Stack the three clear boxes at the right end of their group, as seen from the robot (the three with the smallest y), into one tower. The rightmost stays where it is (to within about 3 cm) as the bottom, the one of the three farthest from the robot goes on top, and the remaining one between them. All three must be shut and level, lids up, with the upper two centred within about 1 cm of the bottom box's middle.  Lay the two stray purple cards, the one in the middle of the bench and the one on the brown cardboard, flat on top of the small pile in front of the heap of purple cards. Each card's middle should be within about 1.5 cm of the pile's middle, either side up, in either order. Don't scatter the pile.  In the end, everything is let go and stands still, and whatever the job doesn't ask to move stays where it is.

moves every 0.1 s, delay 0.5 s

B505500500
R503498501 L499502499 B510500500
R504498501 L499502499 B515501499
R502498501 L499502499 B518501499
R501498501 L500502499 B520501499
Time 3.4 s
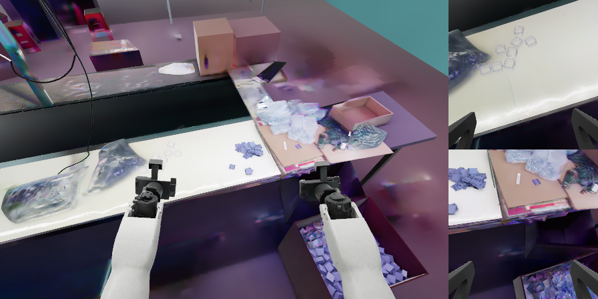C551 R587683361508560579599485502089e579654209 L440682361490560580599516501089e451653209 E500551

B520501499
B520501499
B520502499
B520502499
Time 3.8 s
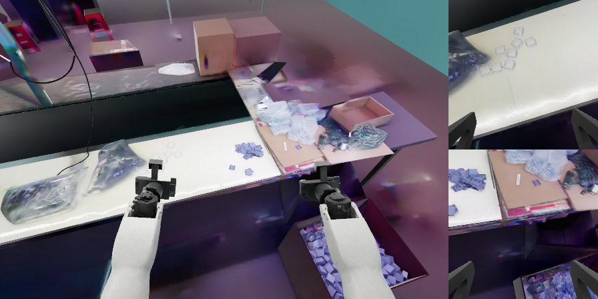C551 R583683363508560579599485501089e575654212 L437682365490560580599516500089e447654213 E500551

B520502499
B520502499
B520502499
B520502499
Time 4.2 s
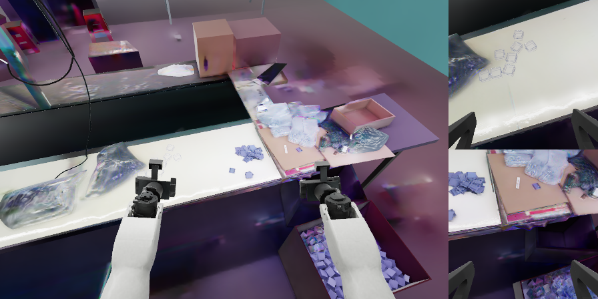C550 R585682362508560579599485501089e577652210 L438681363490560580599516500089e448652211 E500551

B520501499
B520501499
B520501499
B520501499
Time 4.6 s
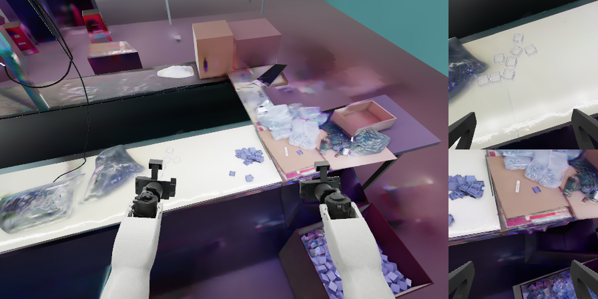C551 R585683360508560579599485501089e577653209 L439682362490560580599516500089e449653210 E500551

B520502499
B520502499
B520502499
B520502499
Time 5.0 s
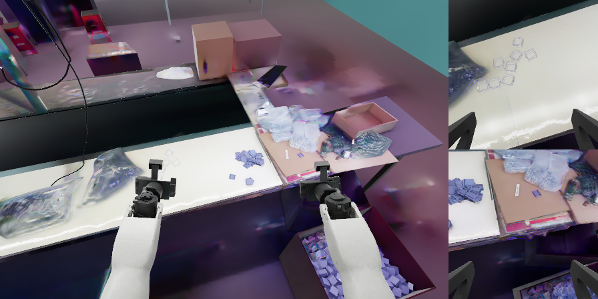C551 R586684361508560579599485501089e578654209 L439682362490560580599516500089e449654210 E500551

B520502499
B520502499
B521502499
B521501499
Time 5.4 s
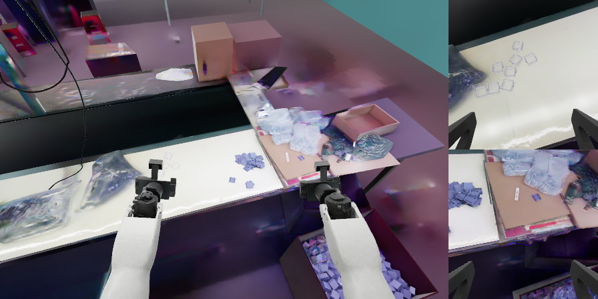C551 R588683362508560579599485501089e580654211 L441682363490560580599516500089e451654211 E500551

B521501499
B520501499
B520501499
B520502499
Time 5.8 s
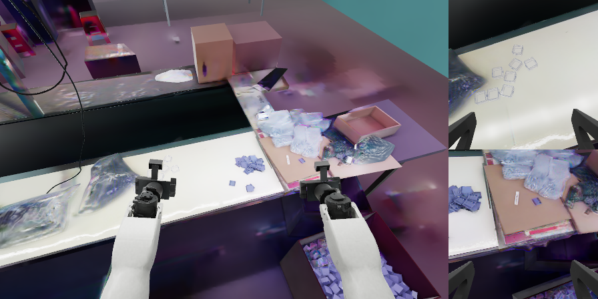C551 R586683364508560579599485501089e578653213 L440681365490560580599516500089e449653214 E500551

B520502499
B520502499
B520502499
B520502499
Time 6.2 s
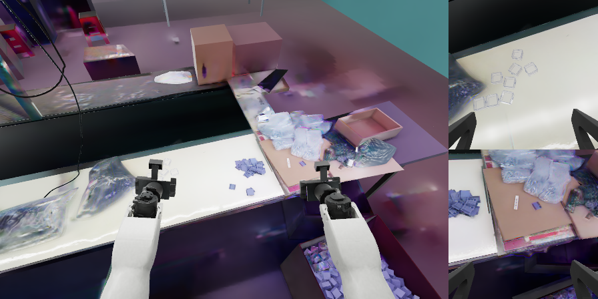C551 R587682359508560579599485501089e578652207 L441680360491560580599516500089e450652208 E500551

B520502499
B520501499
B520501499
B520501499
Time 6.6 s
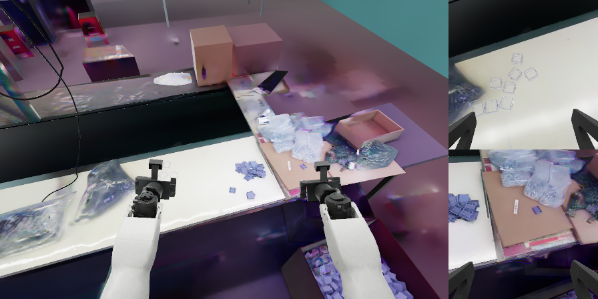C550 R586680365507560579599485502089e579651213 L440679365490560579599516501089e451650213 E500551

B520501499
B520502499
B520502499
B520502499
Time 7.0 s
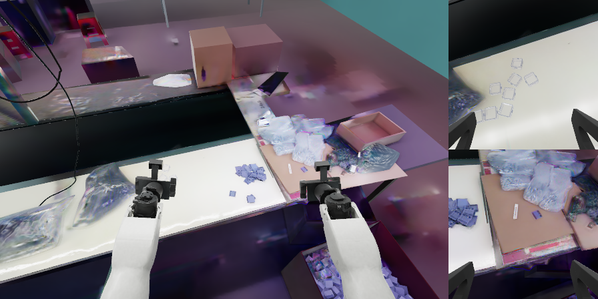C550 R582682362508560579599485501089e574652210 L436681363491560580599516500089e446652211 E500551

B520502499
B520502499
B520502499
B520501499
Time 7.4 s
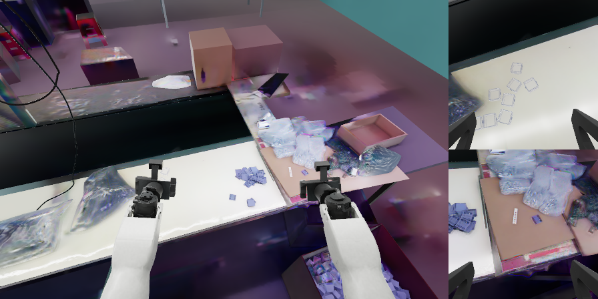C551 R589683360507560579599485503089e584653208 L442681358489560579599516502089e455653207 E500551

B520501499
B520501499
B520501499
B520502499
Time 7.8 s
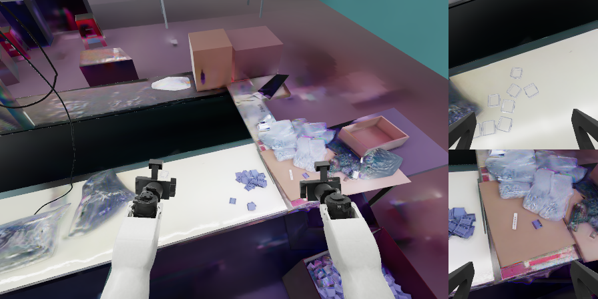C551 R586683361507560579599485502089e579653209 L439681361490560579599516501089e451653209 E500551

B520502499
B520502499
B521502499
B521501499
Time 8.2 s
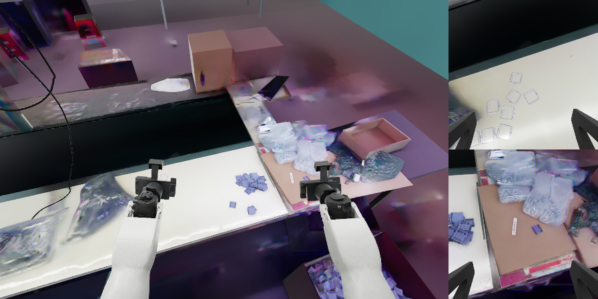C551 R584681361509560579599485500089e574652209 L438680363491560580599516499089e446651211 E500551

B521501499
B520501499
B520502499
B520502499
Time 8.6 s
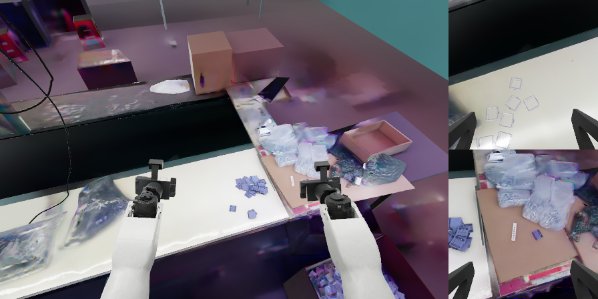C550 R589679365508560579599485501089e581649213 L443677366490560580599516500089e452649214 E500551

B520502499
B520502499
B520502499
B520501499
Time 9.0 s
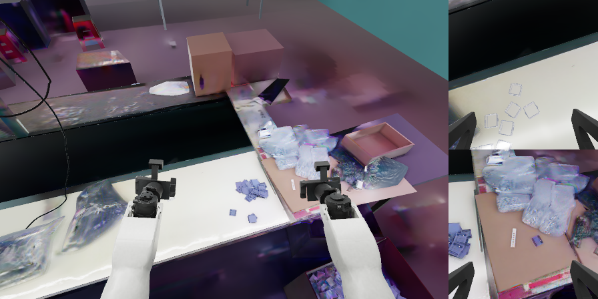C550 R587678367508560579599485502089e580648215 L441676367490560580599516501089e451648215 E500551

B520501499
B520501499
B520501499
B520502499
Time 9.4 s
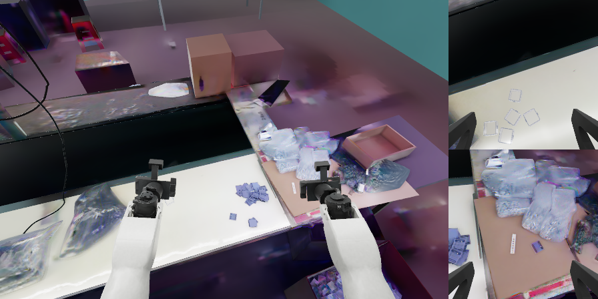C551 R583682362508560579599485501089e575652211 L437680363490560580599516500089e447652211 E500551

B520502499
B520502499
B520502499
B520501499
